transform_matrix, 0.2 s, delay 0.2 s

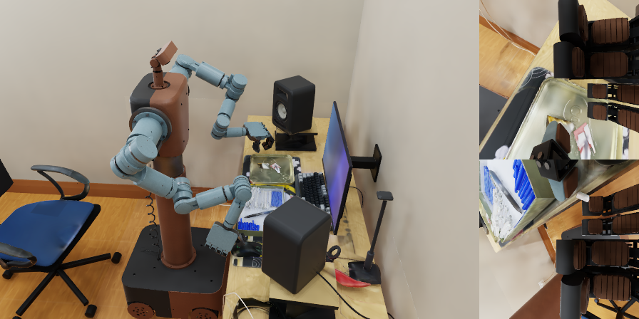R 327 -307 -2, 17 90 -39, 72 16 67, 22, tips -71 -78 103, -72 -108 109, -50 -119 108, -14 -82 62, 5 -92 53. L 415 269 89, -18 7 -98, 61 79 -6, 40, tips -73 77 106, -77 126 112, -53 137 111, -12 82 60, 8 92 54. Camera 495 -1561 1272, -9 82 -56, 99 10 0
right matrix: -0.668 0.724 0.170 0.327 0.398 0.155 0.904 -0.307 0.628 0.672 -0.392 -0.002; gripper: 0.022; thumb: -0.071 -0.078 0.103; index: -0.072 -0.108 0.109; middle: -0.050 -0.119 0.108; ring: -0.014 -0.082 0.062; little: 0.005 -0.092 0.053
left matrix: -0.769 0.614 -0.176 0.415 0.613 0.787 0.068 0.269 0.180 -0.056 -0.982 0.089; gripper: 0.040; thumb: -0.073 0.077 0.106; index: -0.077 0.126 0.112; middle: -0.053 0.137 0.111; ring: -0.012 0.082 0.060; little: 0.008 0.092 0.054

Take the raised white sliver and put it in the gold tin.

right matrix: -0.665 0.729 0.163 0.326 0.395 0.158 0.905 -0.308 0.634 0.666 -0.393 -0.004; gripper: 0.024
left matrix: -0.767 0.615 -0.182 0.413 0.614 0.786 0.066 0.268 0.184 -0.061 -0.981 0.085; gripper: 0.042; thumb: -0.073 0.077 0.105; index: -0.076 0.125 0.112; middle: -0.053 0.136 0.111
